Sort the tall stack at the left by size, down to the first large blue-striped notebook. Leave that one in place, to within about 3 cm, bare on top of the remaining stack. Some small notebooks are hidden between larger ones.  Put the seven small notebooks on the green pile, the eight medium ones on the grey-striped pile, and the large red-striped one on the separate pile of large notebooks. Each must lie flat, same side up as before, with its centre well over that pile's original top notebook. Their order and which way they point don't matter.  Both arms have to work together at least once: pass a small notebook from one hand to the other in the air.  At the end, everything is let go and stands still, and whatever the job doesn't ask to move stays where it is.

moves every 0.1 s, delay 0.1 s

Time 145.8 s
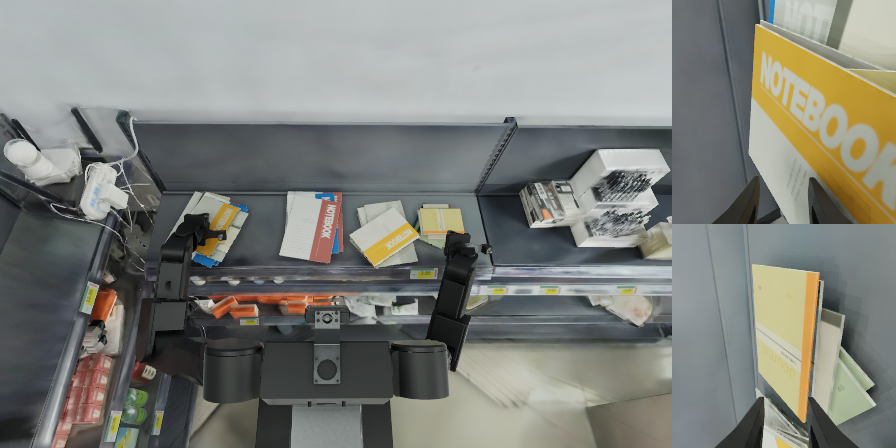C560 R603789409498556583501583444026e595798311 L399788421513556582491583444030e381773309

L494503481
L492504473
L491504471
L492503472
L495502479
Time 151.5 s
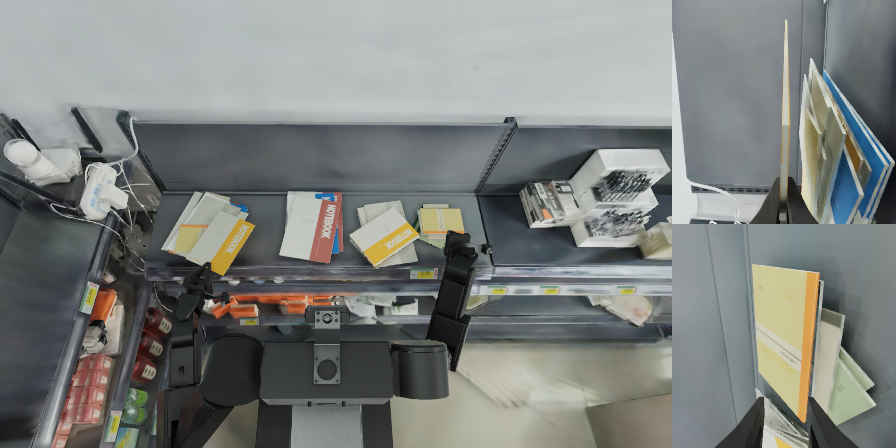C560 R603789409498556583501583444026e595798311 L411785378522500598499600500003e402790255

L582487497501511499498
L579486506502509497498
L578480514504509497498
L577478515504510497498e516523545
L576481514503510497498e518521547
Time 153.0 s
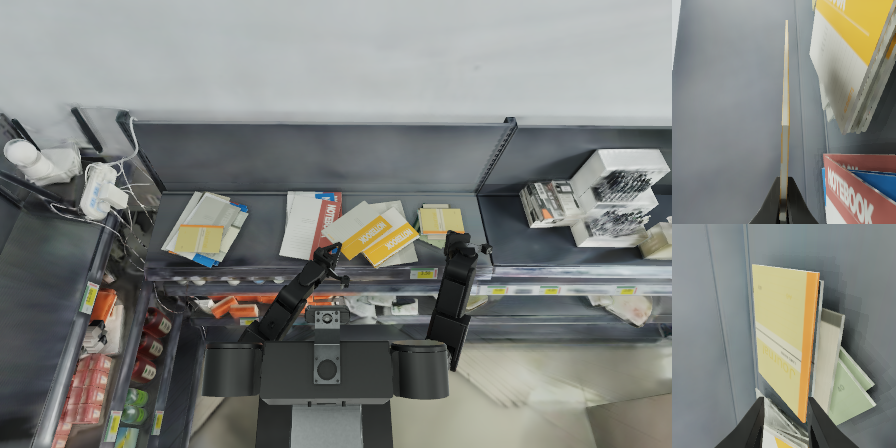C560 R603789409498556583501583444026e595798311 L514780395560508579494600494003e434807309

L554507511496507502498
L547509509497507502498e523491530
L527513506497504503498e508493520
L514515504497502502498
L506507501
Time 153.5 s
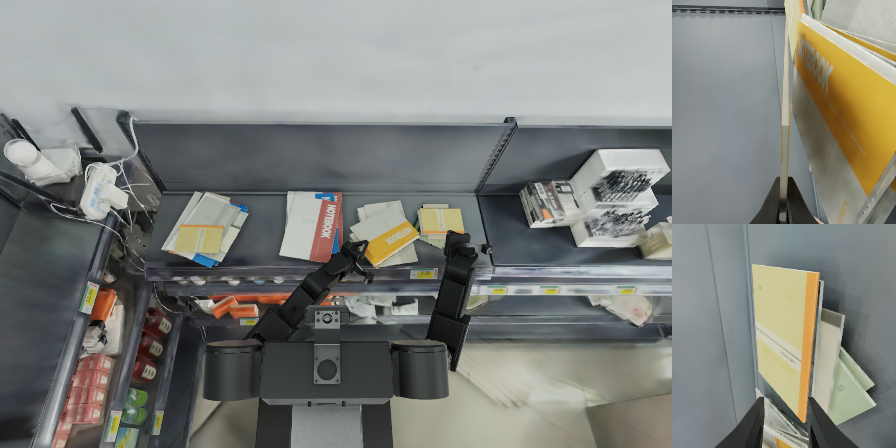C560 R603789409498556583501583444026e595798311 L533786400567517573488599488003e445804322

L506502499
L506499498
L506499498
L505498498
L505498498
L505498498
L504499498
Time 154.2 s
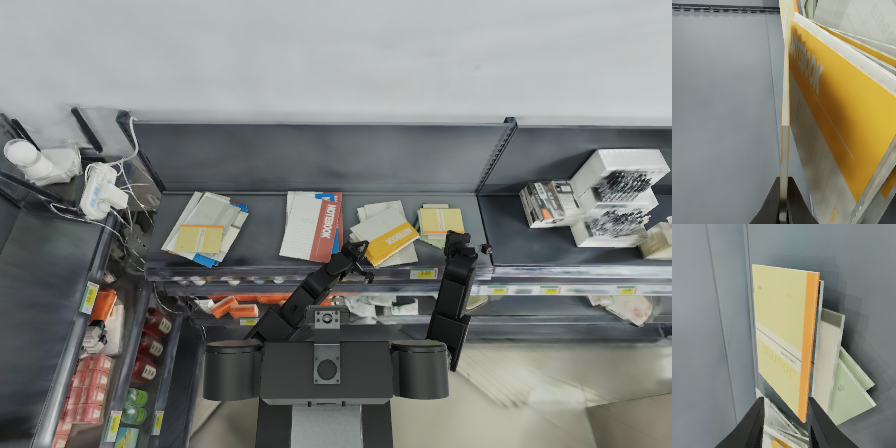C560 R603789409498556583501583444026e595798311 L534787400567518572488598487003e445804322

L503499498
hold
hold
hold
L500498500497500503528
L501497501494500507528
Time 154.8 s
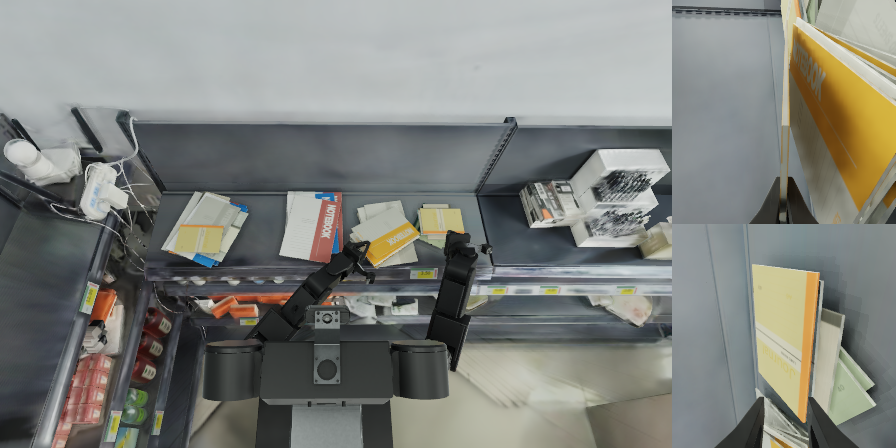C560 R603789409498556583501583444026e595798311 L535788399567520572487598485007e446803324

L501487504490500511520
L501476505487500514500
L496476502490499512500e519481533
L491479498493499508500e511485524
L477489496497498505500
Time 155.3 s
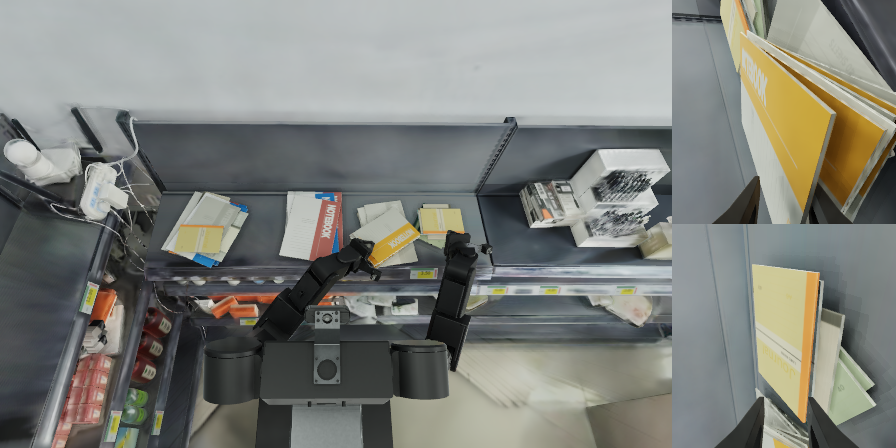C560 R603789409498556583501583444026e595798311 L536788397559552561464585462029e454799333

L473489495501496499500
L461484499507492495500
L450487502510489492500
L435491507511487493500e446511474
L431489507511486494500e444507474
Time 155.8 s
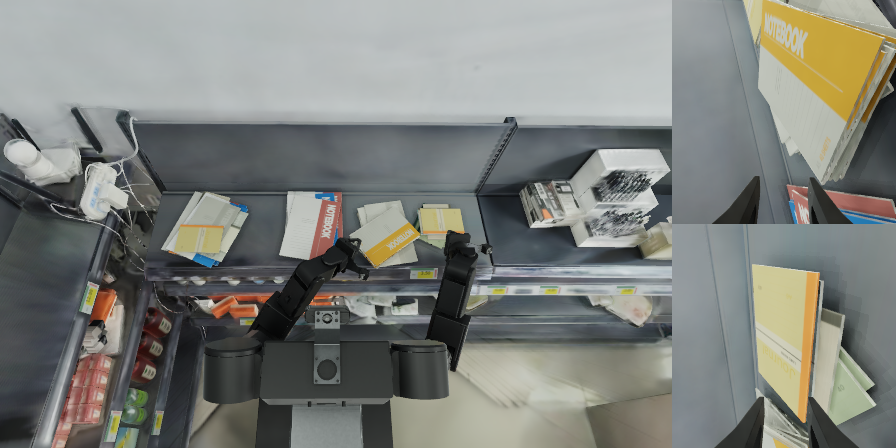C560 R603789409498556583501583444026e595798311 L523780396557542570475591466029e447800329

L426492507508488497500
L426496505505489498500
L424500505502490500500
L423503504500491502500
L422502505500490502500
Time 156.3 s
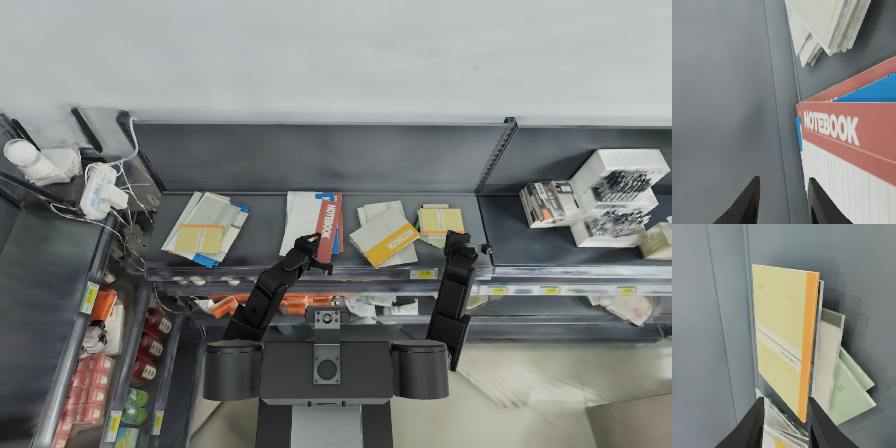C560 R603789409498556583501583444026e595798311 L490777399546532583486595472029e424801317

L422503504500490502500
L423502504500491503500e450483471
L422503503499491503500e449479471
L419505506499490504500
L422508505498490503500
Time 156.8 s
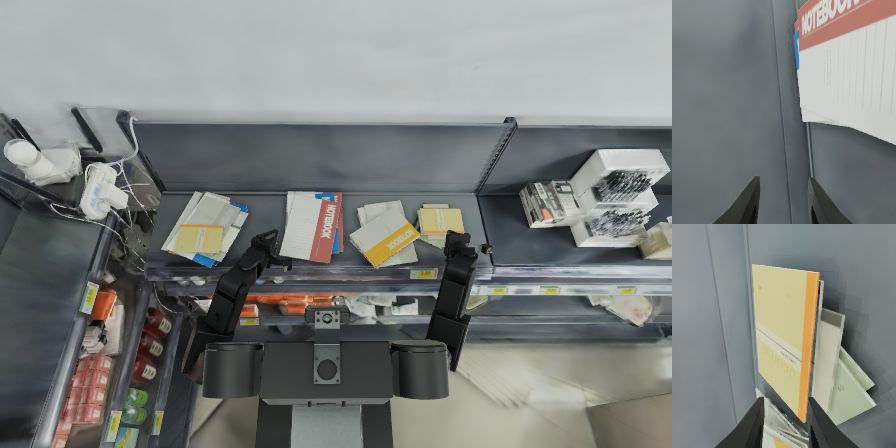C560 R603789409498556583501583444026e595798311 L456776401536531588489595471029e403795305

L424511506495490503500
L423510507493490504500
L425509509492491505500
L427511509490492505500e466468494
L430512511488492505500e468466500
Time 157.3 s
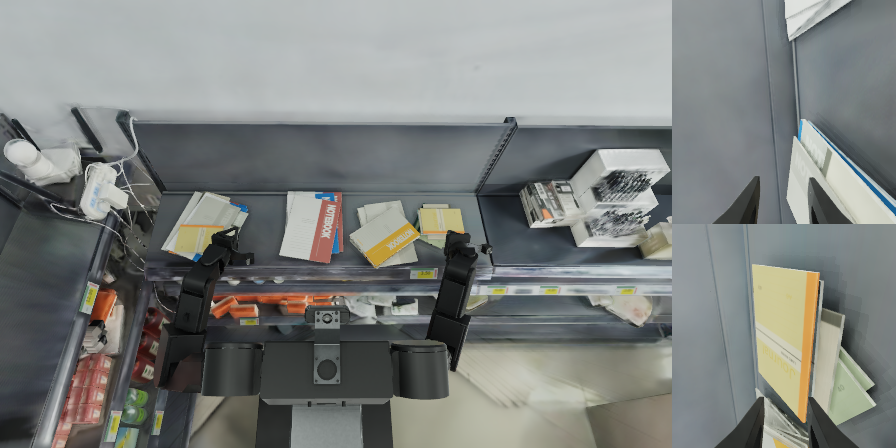C560 R603789409498556583501583444026e595798311 L425779403525539589491592462029e389786296

L429510513487491506500
L439503514490492504500
L447502513493494503500
L463508508495496503500
L475512505497497503500
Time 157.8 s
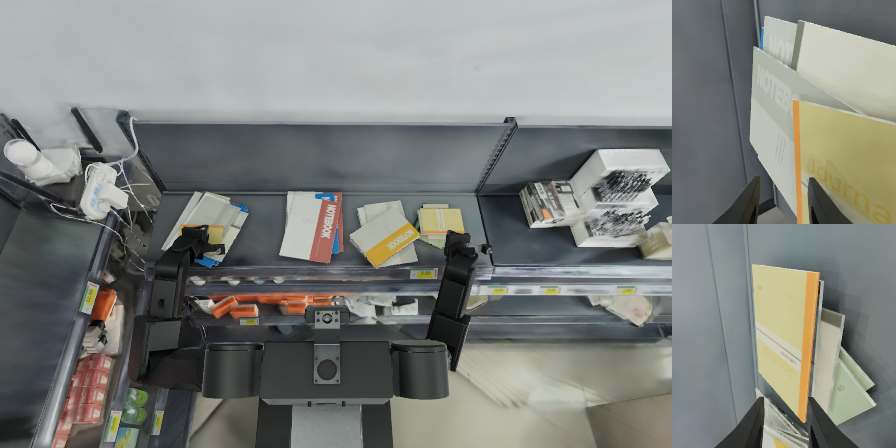C560 R603789409498556583501583444026e595798311 L400785408516555582492583445029e379774298

L488507503
L490502500
L491498500
L491497500
L491497500
L491497500
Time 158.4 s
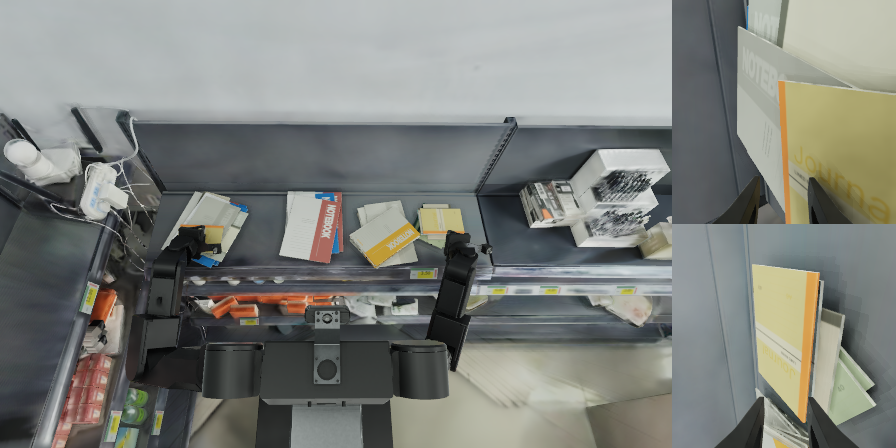C560 R603789409498556583501583444026e595798311 L397788409515557581492582444029e378773298

L493497500
L496498500
L498499501
L498498501
L499499500
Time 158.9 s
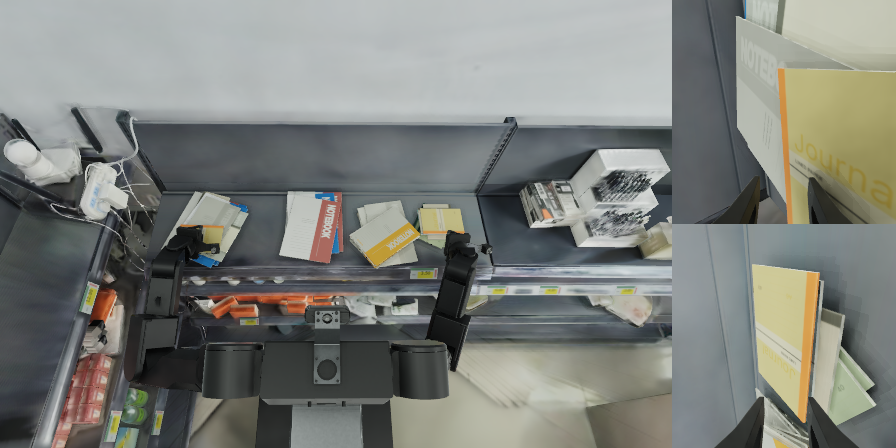C560 R603789409498556583501583444026e595798311 L395788409513557581491582443029e377772298

hold
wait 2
L501505501
L501510501
L501512499
L502510498
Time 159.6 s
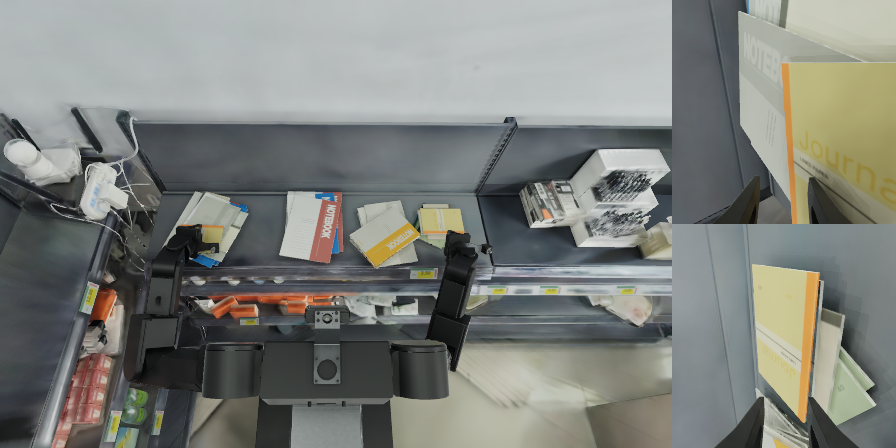C560 R603789409498556583501583444026e595798311 L394788410512556582490583445029e377772298

L501508493
L500508489
L497508481
L494506475
L495506477
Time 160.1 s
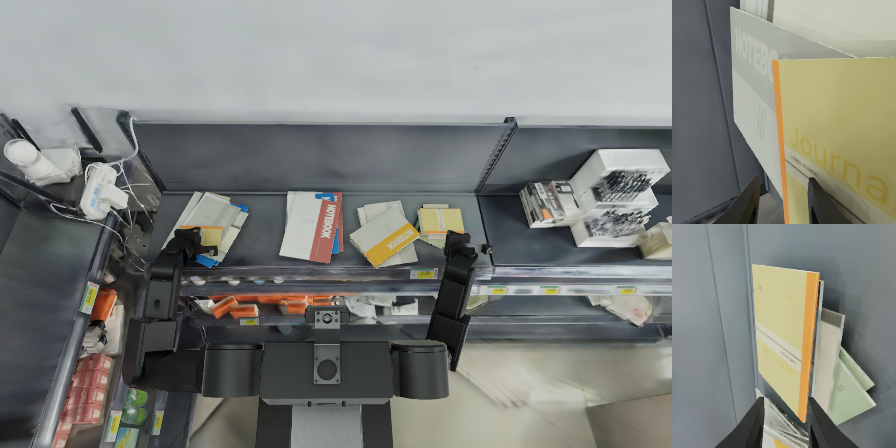C560 R603789409498556583501583444026e595798311 L393789406512556582491583445029e377772295

L499506483
L502506489
L503506492
L503502494
L503499494
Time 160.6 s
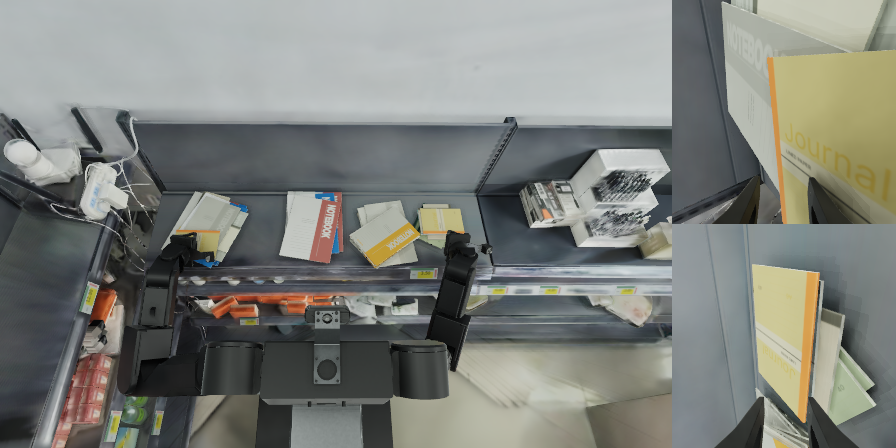C560 R603789409498556583501583444026e595798311 L391789402512556582490583444029e376771290

L499491492501501499500
L496483491504501498500
L482489481509500498500
L473497473515500497500
L470512462516499497500
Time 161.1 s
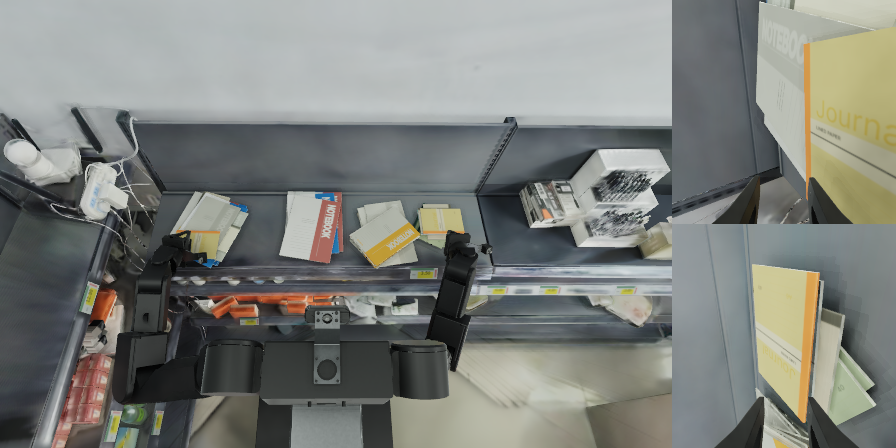C560 R603789409498556583501583444026e595798311 L387782399515545588491589455029e376771283

L475512461519498495500e522516442
L481518460519497492500e531525449
L483521460518497493500
L486529472513496494500
L489540482508496495500
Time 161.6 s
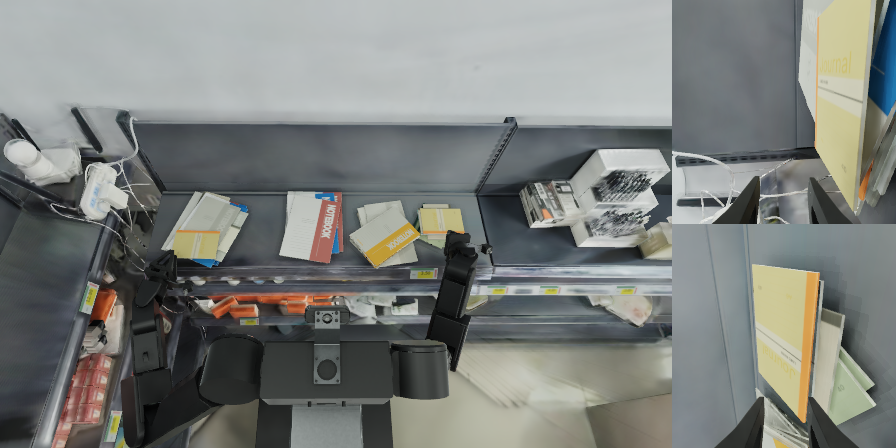C560 R603789409498556583501583444026e595798311 L379782383519507598495600493029e386778261

L494540493504497496500
L498537501501498496500
L505518512501499497500
L506505519
L510500518
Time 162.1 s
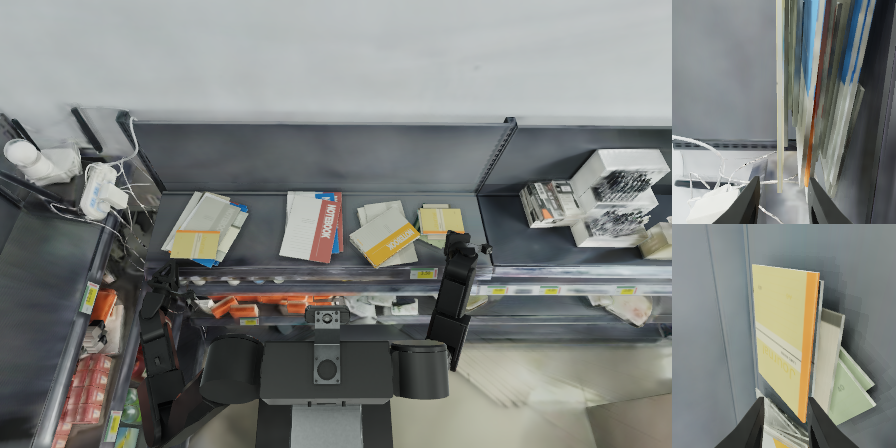C560 R603789409498556583501583444026e595798311 L377793383516500599498600501029e394786262

L509501516
L505503508
L503504502
L501505499
L501505499e499499499
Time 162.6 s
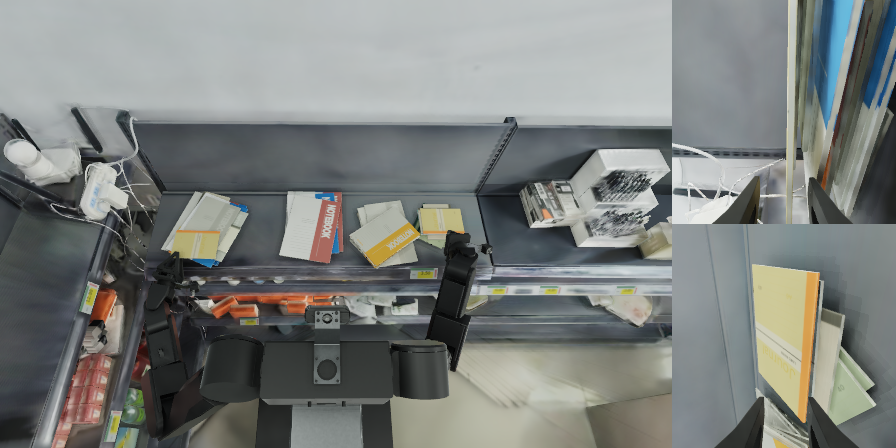C560 R603789409498556583501583444026e595798311 L380792388517499599498600501029e393788266

L501505499
L502506498
L500503498
L500502499
hold
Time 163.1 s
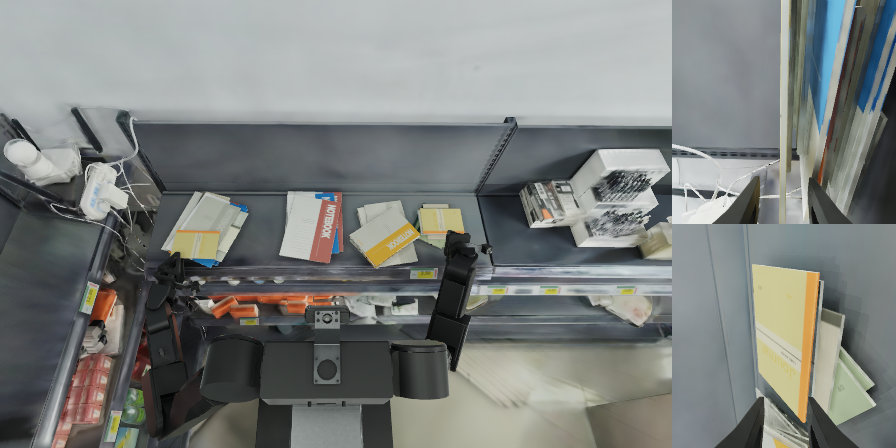C560 R603789409498556583501583444026e595798311 L380793389516499599499600501029e393788267

hold
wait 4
L500501499499500500471
L500501499499500500471
L501501499500501500485
hold
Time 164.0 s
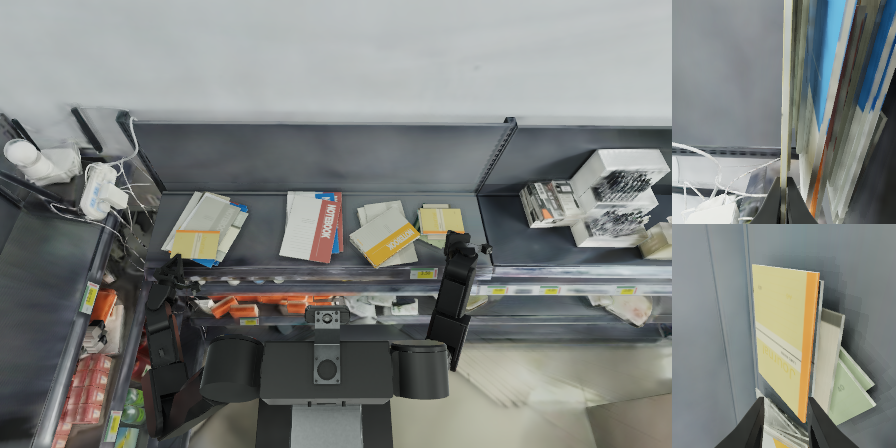C560 R603789409498556583501583444026e594798311 L380793389516499599500600501003e393787266

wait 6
R494499498502499500508 L499492498501500500498
R488497496504497500508 L499484496502500499498
R472492490508494501505 L512477491503502500498
R463492483510492501500 L524472487504503501498
R451490480513488502500 L545472482504507501498
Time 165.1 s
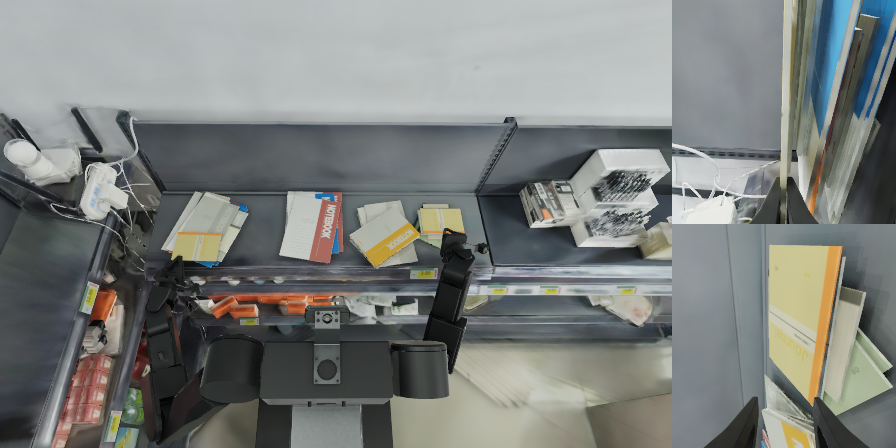C560 R597786408494549587504587451033e591800308 L383792386518500598501600500003e393787263

R448487479514487502500 L560473479504509501498
R447489480513486503500 L572478476503511500498
R445491483512485504500 L577480477503512500498e508497480
R444496487510484504500e471511482 L578480489503513501498e502500496
R440499490509481504500e474509486 L578481500503514501498
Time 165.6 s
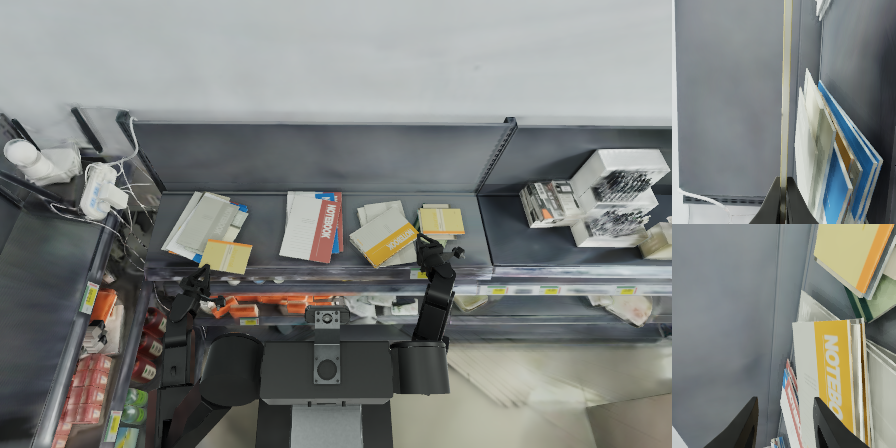C560 R572779401469526591509596475033e579807297 L411786376532501595501600499003e396785255

R439502493507481505500 L573479518504514500498
R442506493506481504500 L569475533505514499498
R441507494505480505500 L564473542506513499498
R440512495503480507500 L562476542506513499498
R441510496503481507500 L561481543504513499498e509514571
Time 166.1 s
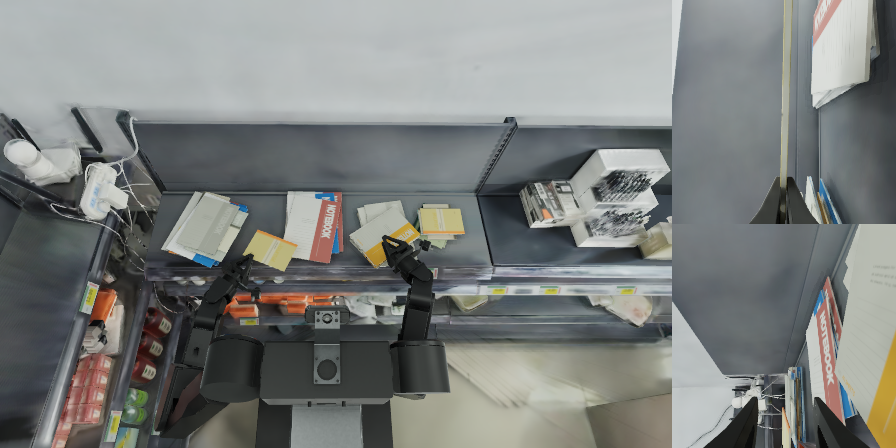C560 R542776397438508578507600495033e570810294 L444783387553502585500600498003e397791273

R441511496501482506500 L557485544503512500498e512509572
R444509498500486504500 L548486539503510500498
R446507500499489503500 L542487535502508499498
R449502504500492502500 L530490525502505500498
R453502506500494501500 L519488519503503500498
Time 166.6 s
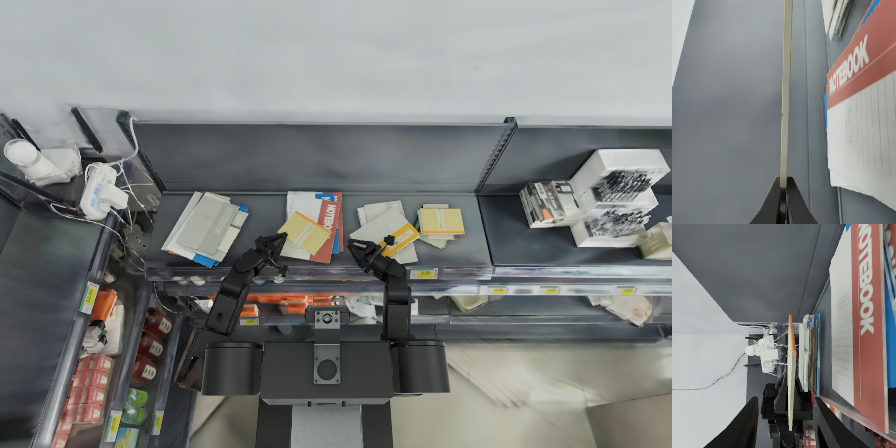C560 R515778395420500561500600500033e562810297 L469781404568502574499600498003e402796300

R462503509499496500500 L508489511
R470504513 L503489507
R479502514e500497517 L502489505
R482503511e505497515 L502488505
R489504504 L502488505
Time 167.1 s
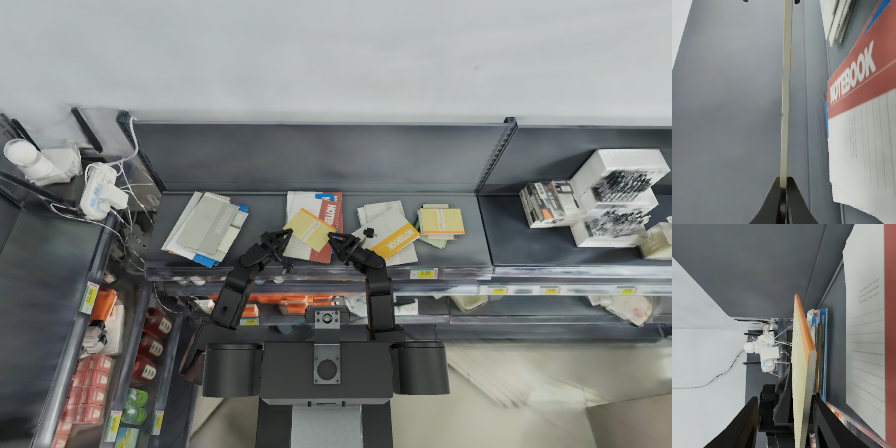C560 R500778401419499558499600500033e556810304 L471781407569502572499600498003e404796305

R499506502 L502488504
R502506501 L501490504
R502505500 L501493502
R502505500 L500495501
R502504500 L500497500
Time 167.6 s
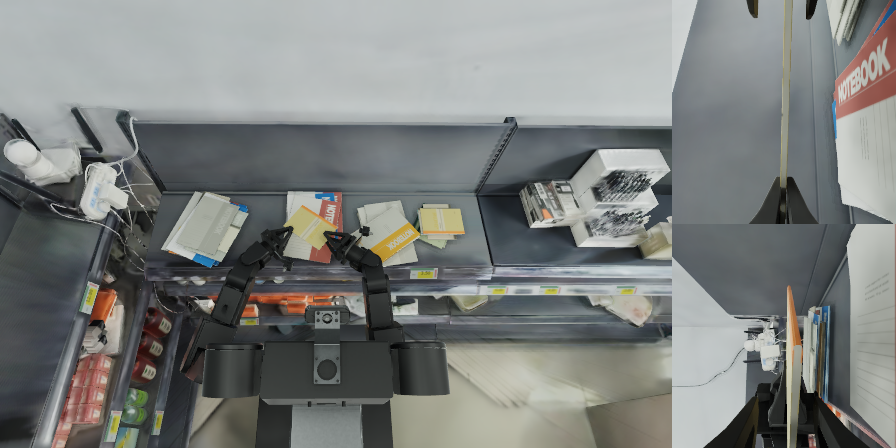C560 R498778401418499557499600500033e556810306 L472779408569501572499600500003e404796306

R501504500
hold
hold
hold
hold
R500500500500500500467
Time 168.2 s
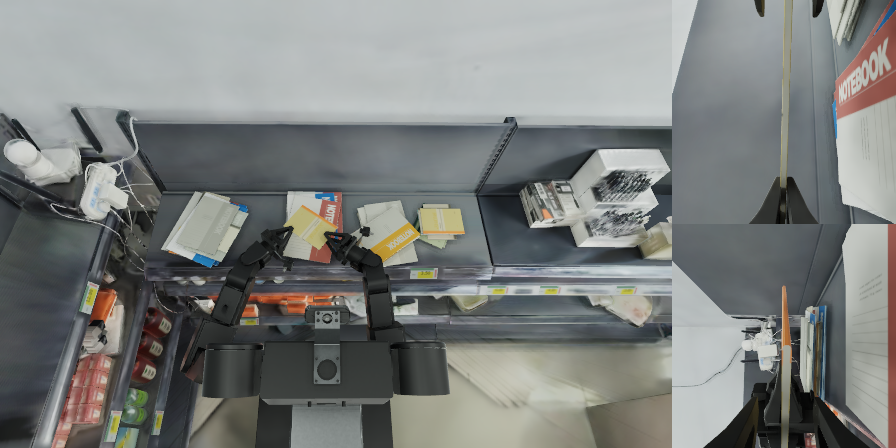C560 R498779401418500557500600499033e557810306 L472779408569501572499600500003e405796306

R500500500500500500467
R500500500500500500482
hold
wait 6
L500500500500500500528
L500500500500500500528
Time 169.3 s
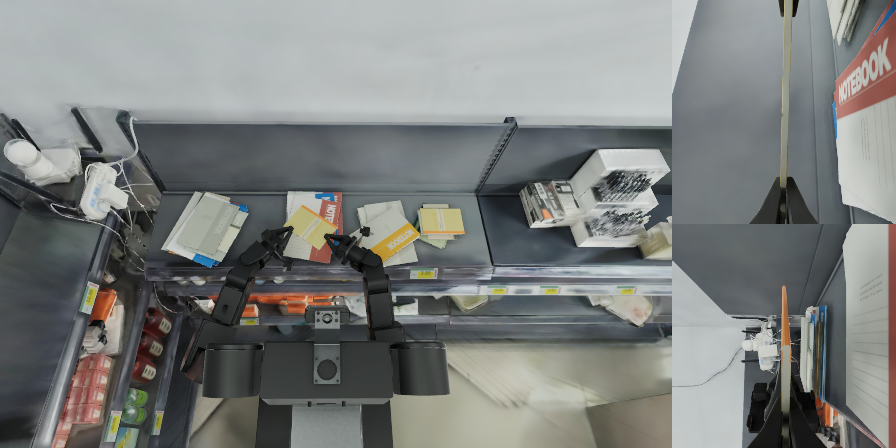C560 R498779401418500557500600499003e557810306 L472779408569501572499600500007e405796306

L500500500500500500520
hold
hold
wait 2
L494501494
L488501488
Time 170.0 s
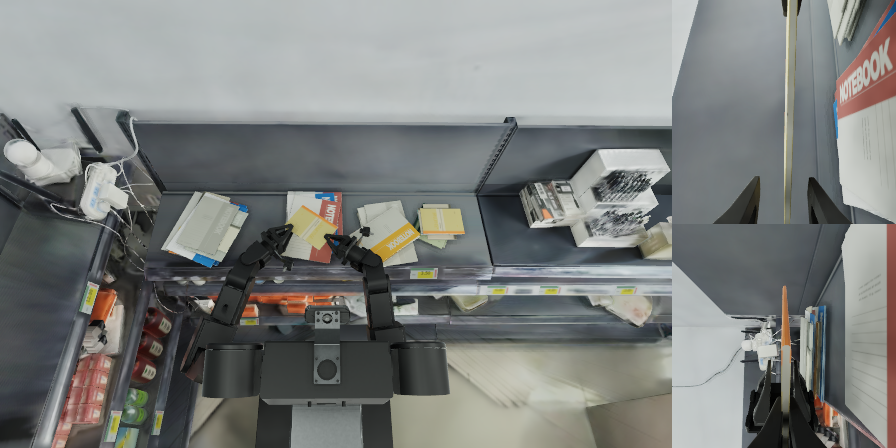C560 R498779401418501557500600499003e557810306 L472779408569500572499600500029e404796306

R507499497500502501498 L475501485497497502500
R514499494500504501498e513501489 L464506484494494505500
R531499488500509500498e518502477 L453504497491489509500
R545501481501511498498 L450502507488486510500
R556498489501515499498 L448496513488485511500
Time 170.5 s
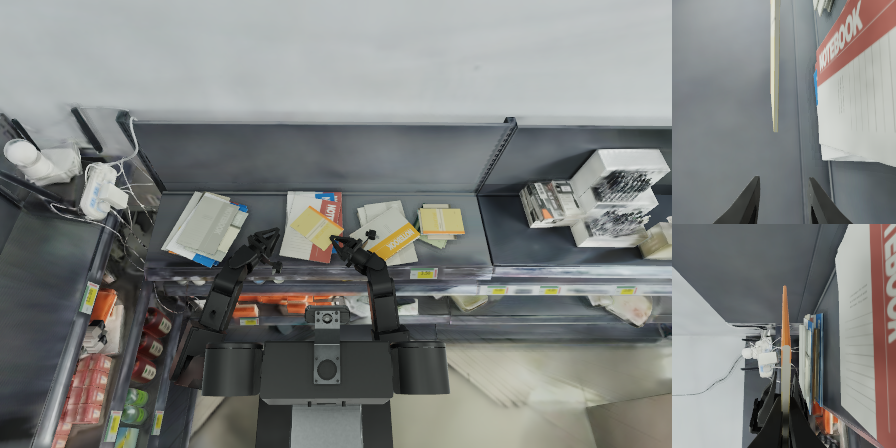C560 R505780399422501563500600499003e561810303 L458781405560514579493599488029e398792301

R563496502500518499498 L448491516488484511500
R567494510500518499498 L447488518489484509500
R566493512500518499498 L448491517488485508500e484479520
R567495513499519499498 L444496517488485507500e482477518
R566495512500518499498 L438499519488486506500
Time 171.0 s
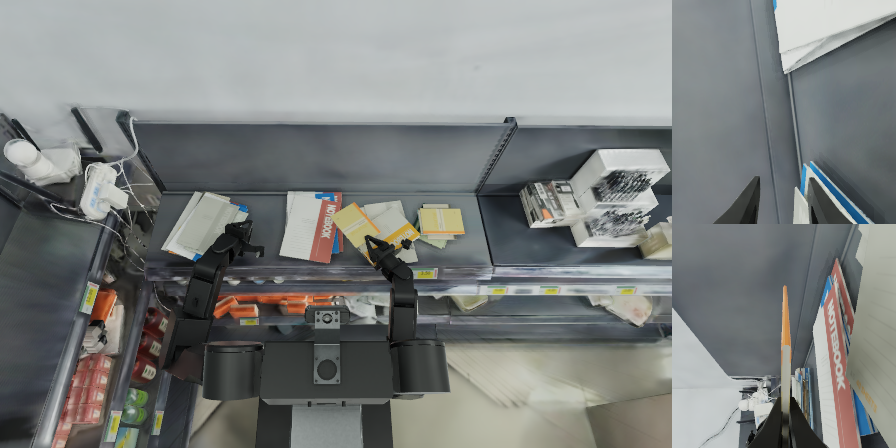C560 R535781403444505583502600495003e567810294 L435781412533543584485590460029e391785308

R566493513500518499498 L435507518490487503500
R567494515499518499498 L435509519493489502500
R566495516499518499498 L438514514493491502500
R567500515498518500498e502498514 L442513513494492503500
R565505514497516500498e503498514 L461515508496495502500
